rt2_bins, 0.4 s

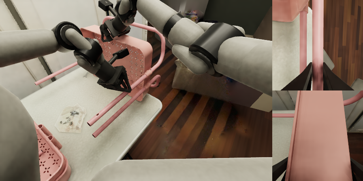R 672 174 271, 45 56 -70, 77 -64 -2, 74. L 412 92 189, 6 -58 -81, -54 -70 47, 16. Base. Camera 65 58 530, 71 0 -71, -1 -100 -2

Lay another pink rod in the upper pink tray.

0 128 128 128 128 128 128 163 119 136 129 106 149 127 255 128 128 127
